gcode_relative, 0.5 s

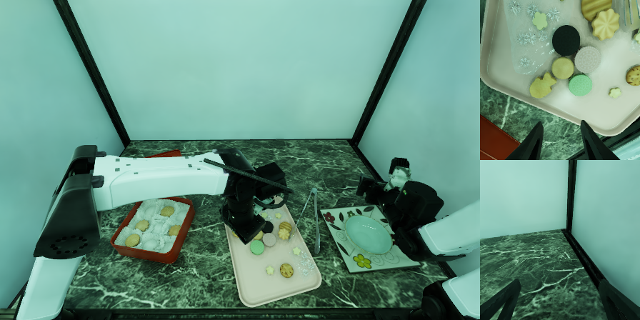R 352 -434 123, 96 -24 -15, -24 -97 -2, 94. L 194 -4 82, 6 -5 -100, -74 -67 -2, 48. Camera -87 1 580, 76 1 -65, 0 -100 -1

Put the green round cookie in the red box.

T2 G91 G1 X-9.4 Y-5.6 Z-26.2 A2.3 B0.4 C1.4 S47.0
